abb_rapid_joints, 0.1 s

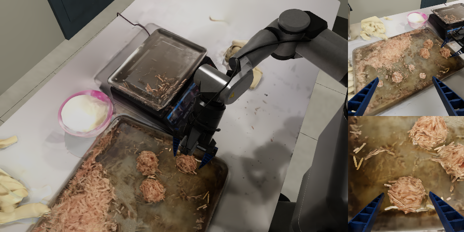R joints -89 -46 78 -96 80 -53 66, 375 60 21, 0 50 -87, 100 1 0, 86. L joints 44 59 90 -122 -56 -81 -68, 243 414 269, 75 -31 -58, -37 -93 1, 101. Camera 288 341 770, 24 -46 -86, -87 -48 2
T_ROB_R: MoveAbsJ [-89.5,-46.1,78.1,-96.0,80.5,-52.8,66.5], vmax, fine, tool0;
T_ROB_R: g_MoveTo 85.9;
T_ROB_L: MoveAbsJ [44.2,58.6,89.6,-121.8,-56.3,-81.1,-68.0], vmax, fine, tool0;
T_ROB_L: g_MoveTo 101.0;

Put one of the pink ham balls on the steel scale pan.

T_ROB_R: MoveAbsJ [-89.1,-45.8,78.3,-95.6,80.6,-52.7,66.1], vmax, fine, tool0;
T_ROB_R: g_MoveTo 84.7;
